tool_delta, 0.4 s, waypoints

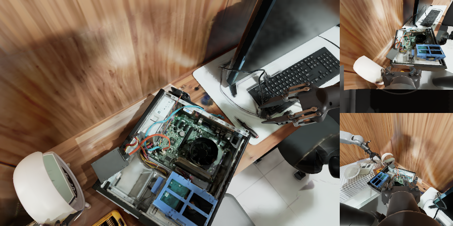R 238 486 217, -81 58 -3, 2 8 100, 43. L -179 605 -22, 14 83 54, 91 12 -41, 89. Camera 809, 1 91 41, 100 -1 0

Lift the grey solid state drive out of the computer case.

R546454576518487485499 L532467531483485524500
